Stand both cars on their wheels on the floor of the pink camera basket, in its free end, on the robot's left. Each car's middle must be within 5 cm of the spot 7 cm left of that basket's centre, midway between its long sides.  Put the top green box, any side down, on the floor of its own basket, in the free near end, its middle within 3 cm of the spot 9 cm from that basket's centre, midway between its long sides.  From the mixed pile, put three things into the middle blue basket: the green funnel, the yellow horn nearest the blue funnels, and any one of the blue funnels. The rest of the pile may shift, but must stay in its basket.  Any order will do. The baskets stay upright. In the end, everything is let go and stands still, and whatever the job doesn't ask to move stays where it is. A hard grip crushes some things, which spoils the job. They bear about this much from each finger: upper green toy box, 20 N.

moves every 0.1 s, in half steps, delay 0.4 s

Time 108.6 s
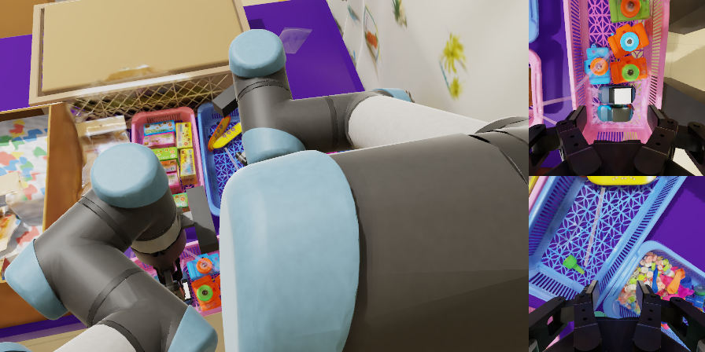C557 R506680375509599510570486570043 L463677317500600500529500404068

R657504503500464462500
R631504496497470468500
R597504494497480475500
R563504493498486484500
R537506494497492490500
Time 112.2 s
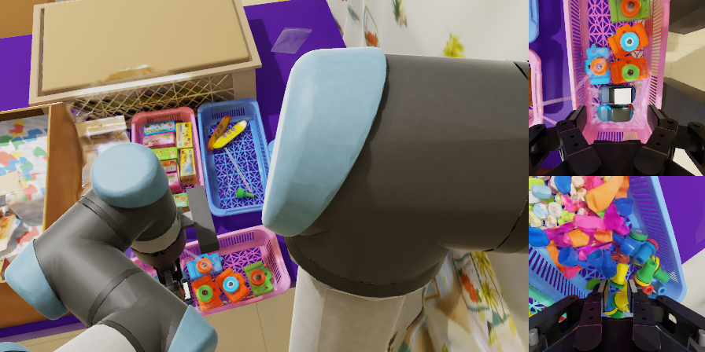C557 R550690383535591524529465589023 L463677317500600500529500404068

R502508502
R502508502
R502508502
R504508502
R504508504
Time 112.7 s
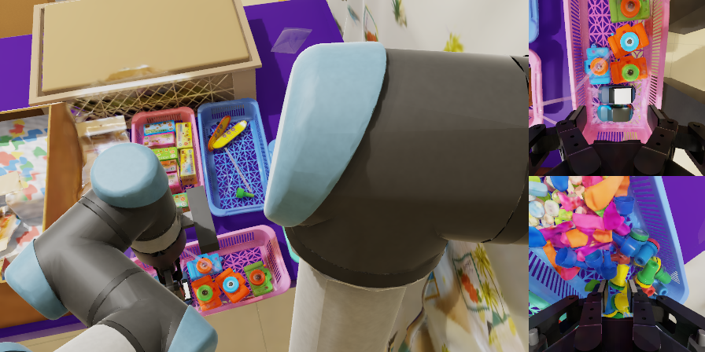C557 R551691383535591524529465589023 L463677317500600500529500404068

R504508504
R502508504
R502504502
hold
hold
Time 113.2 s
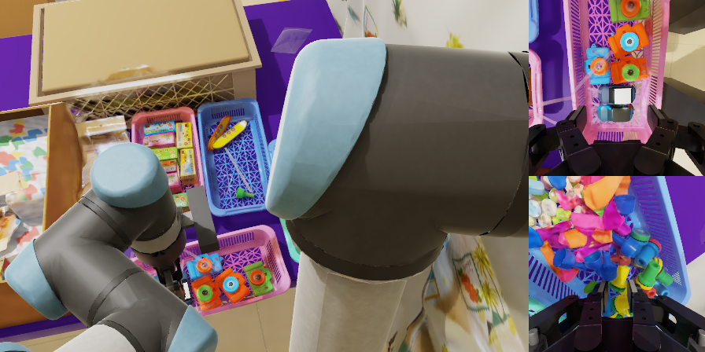C557 R551692383535591524529465589023 L463677317500600500529500404068

hold
hold
R500500502500500500481
R500500502500500500481
R500500502500500500481
hold
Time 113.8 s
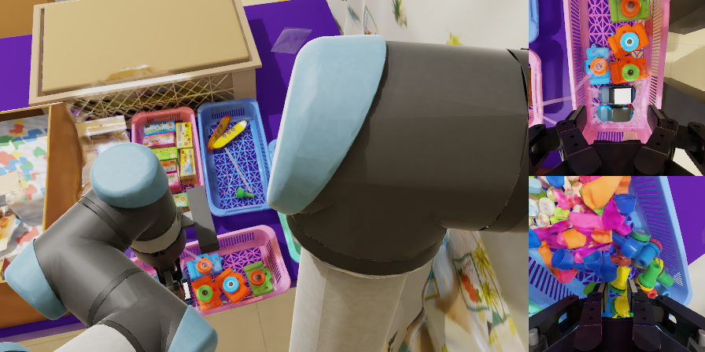C557 R551693383535591524529465589023 L463677317500600500529500404068

R500500500500500500484
R500500500500500500484
R500500500500500500484
hold
hold
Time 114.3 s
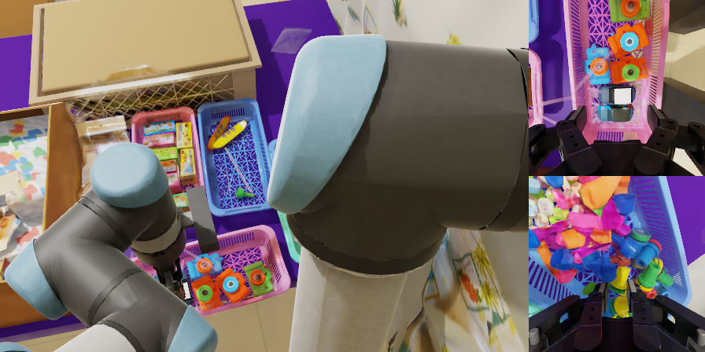C557 R551693384535591524529465589021 L463677317500600500529500404068

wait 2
R487472493
R475444485
R460420482
R446402482
R455418487
R467440490
R481464494
R488478497
R494488499
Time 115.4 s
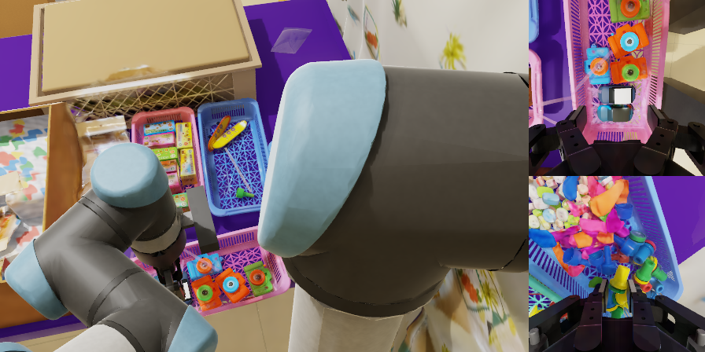C557 R548686382534591523529466589021 L463677317500600500529500404068

R496490502
R498494502
R498496502
hold
hold
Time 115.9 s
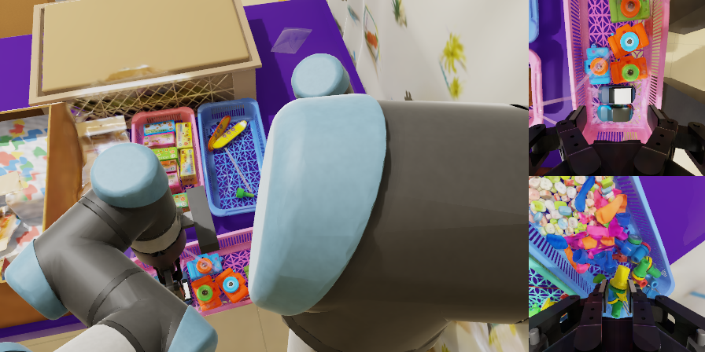C557 R544680381534591523529466589021 L463677317500600500529500404068

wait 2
R490502499498500502490
R476502497498500504490
R466502498495500506490
R456502497495500508490
R452500497493500509490
R450500497493502511490
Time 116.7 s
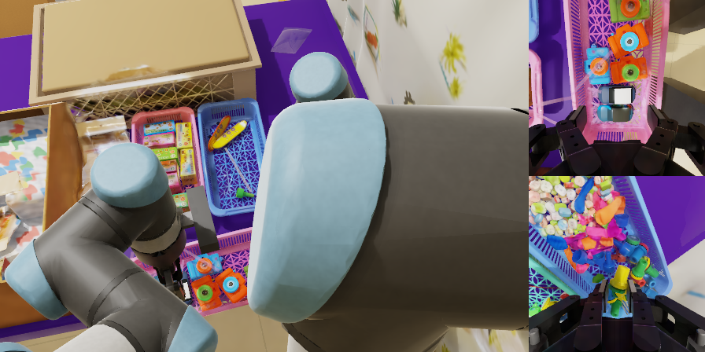C557 R544679381535591524529465589021 L463677317500600500529500404068

R450500497493502511490
R448500496493502511490
R448500496493502511490
R448500496493502509490
R448500496493500509490
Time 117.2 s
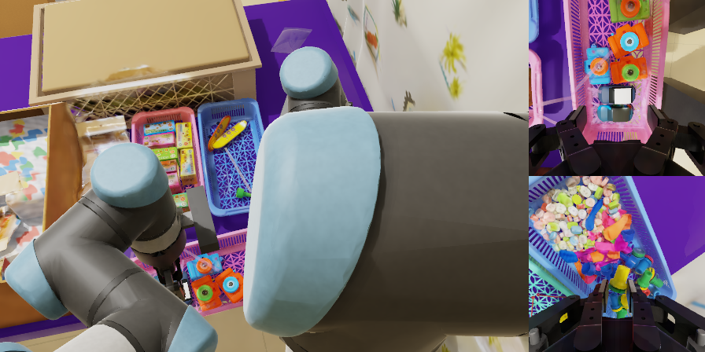C557 R538680381531593521531469590021 L463677317500600500529500404068

R448500496493500509490
R448500496493500511490
R448502496493502511490
R448502496493502511490
R448504494493502511490
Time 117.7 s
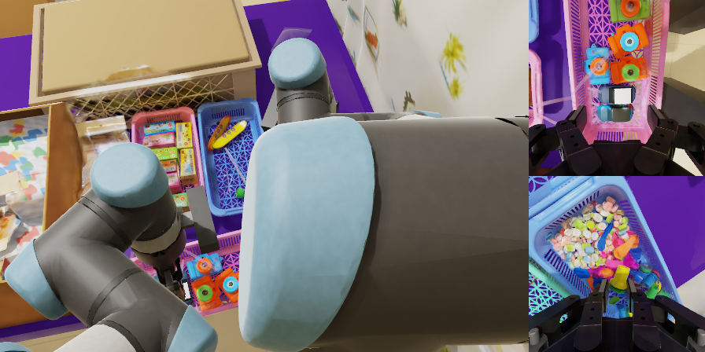C557 R530679380526595518533474591021 L463677317500600500529500404068

R448504494493502511490
R448504494493500509490
R448504496493500509490
R448504496493500509490
R450504497493502511490
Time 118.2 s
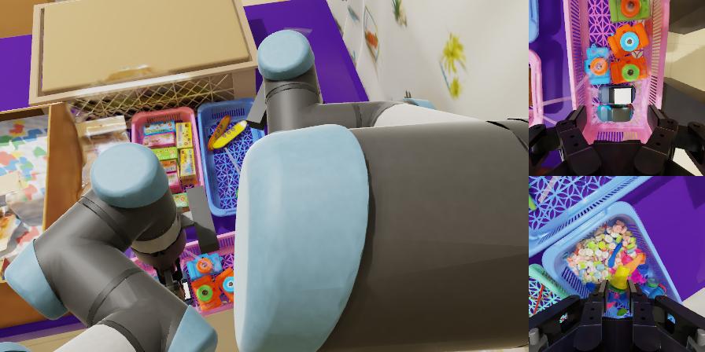C557 R522679380521597515535479591021 L463677317500600500529500404068

R450504497493502511490
R450504495493502511490
R448504494493502511490
R448504494491500509490
R448504494491500509490
